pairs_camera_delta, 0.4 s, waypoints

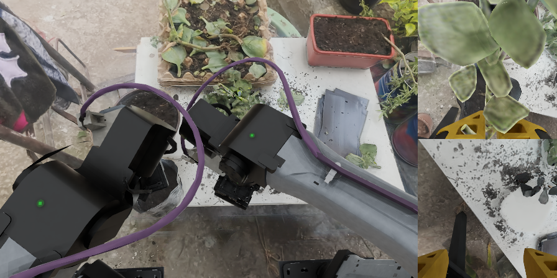R 64 72 578, 7 26 96, 45 -87 20, 57. L -120 43 502, -7 -12 99, 95 -31 3, 4. Camera 719, 2 -35 -94

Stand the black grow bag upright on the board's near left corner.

R: position x=+55 y=-17 z=+8 rotation rx=+4.7 ry=+6.6 rz=+20.9 grip=+5 | L: position x=+8 y=+8 z=+17 rotation rx=-2.6 ry=-9.1 rz=-22.2 grip=-1
